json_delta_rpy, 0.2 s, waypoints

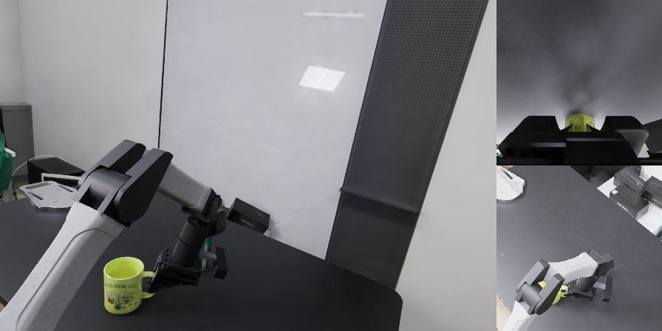R 369 78 48, -16 23 -96, -79 -62 -2, 26. Camera -99 -365 559, 86 43 -28, 48 -87 14

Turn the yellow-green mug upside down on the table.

{"arm": {"position": {"x": 0.1, "y": -4.0, "z": 15.8}, "rotation": {"roll": -0.2, "pitch": -0.1, "yaw": -0.9}, "grip": 0.00}}
